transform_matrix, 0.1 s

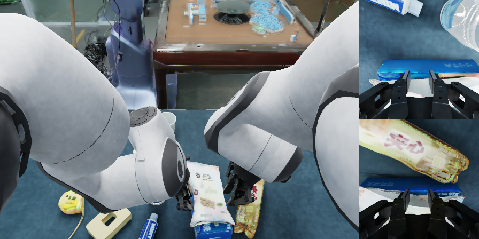R 419 -155 85, -3 29 -96, -99 -11 0, 32. L 407 -39 84, 2 -29 -96, 99 11 -1, 31. Camera 9 -23 747, 73 0 -68, 0 -100 -1
right matrix: 0.108 -0.994 -0.028 0.419 -0.951 -0.111 0.287 -0.155 -0.289 -0.004 -0.957 0.085; gripper: 0.032
left matrix: -0.105 0.994 0.023 0.407 0.952 0.107 -0.287 -0.039 -0.287 -0.008 -0.958 0.084; gripper: 0.031

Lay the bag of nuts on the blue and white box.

right matrix: 0.111 -0.993 -0.032 0.421 -0.950 -0.115 0.290 -0.177 -0.292 -0.002 -0.956 0.107; gripper: 0.072
left matrix: -0.104 0.994 0.023 0.405 0.952 0.107 -0.286 -0.019 -0.287 -0.008 -0.958 0.107; gripper: 0.072
